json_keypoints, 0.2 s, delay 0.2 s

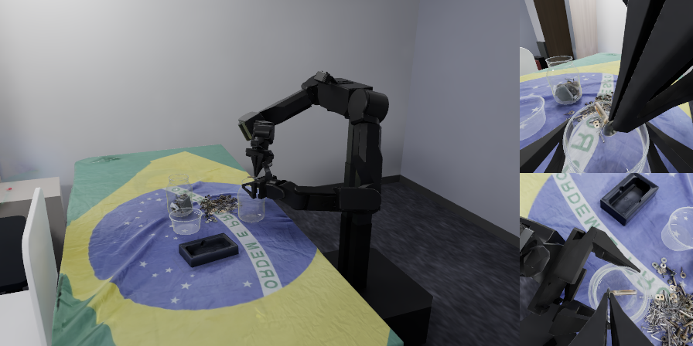R 436 132 191, 37 49 -79, 81 -59 1, 2. L 456 126 150, 50 -86 -8, -87 -50 1, 73. Camera 985 1688 796, -32 -88 -34, -94 34 0
{"right": {"points": [392.2, 72.7, 285.1, 427.2, 138.5, 190.5, 445.1, 125.4, 190.6]}, "left": {"points": [396.0, 229.5, 159.7, 415.5, 102.6, 150.2, 496.4, 149.5, 149.5]}}

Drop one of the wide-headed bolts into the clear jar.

{"right": {"points": [392.2, 72.6, 284.2, 422.0, 142.4, 189.5, 451.1, 121.0, 189.8]}, "left": {"points": [396.0, 229.5, 159.8, 418.7, 104.4, 150.2, 493.2, 147.6, 149.6]}}
